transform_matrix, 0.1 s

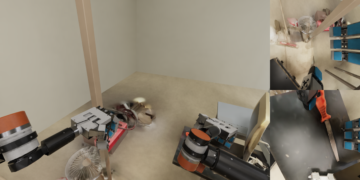R 614 -364 38, -7 22 -97, -4 97 23, 109, tips -102 -44 147, -143 -174 141, -114 -190 139, -85 -206 137. L 534 129 114, 5 9 -99, 100 -2 5, 40, tips -100 64 136, -101 119 137, -73 133 134, -43 141 127. Base. Camera 117 0 562, 90 1 -43, 1 -100 1
right matrix: -0.997 -0.037 -0.075 0.614 -0.053 0.974 0.222 -0.364 0.064 0.225 -0.972 0.038; gripper: 0.109; thumb: -0.102 -0.044 0.147; index: -0.143 -0.174 0.141; middle: -0.114 -0.190 0.139; ring: -0.085 -0.206 0.137
left matrix: 0.019 0.999 0.051 0.534 0.996 -0.024 0.089 0.129 0.090 0.049 -0.995 0.114; gripper: 0.040; thumb: -0.100 0.064 0.136; index: -0.101 0.119 0.137; middle: -0.073 0.133 0.134; ring: -0.043 0.141 0.127
base: 0.000 0.000 0.000

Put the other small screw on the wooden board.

right matrix: -0.996 -0.038 -0.075 0.614 -0.054 0.974 0.222 -0.363 0.065 0.225 -0.972 0.038; gripper: 0.110; thumb: -0.102 -0.044 0.146; index: -0.143 -0.173 0.141
left matrix: 0.018 0.999 0.051 0.534 0.996 -0.023 0.090 0.129 0.091 0.049 -0.995 0.114; gripper: 0.041; thumb: -0.100 0.065 0.136; ring: -0.043 0.140 0.126
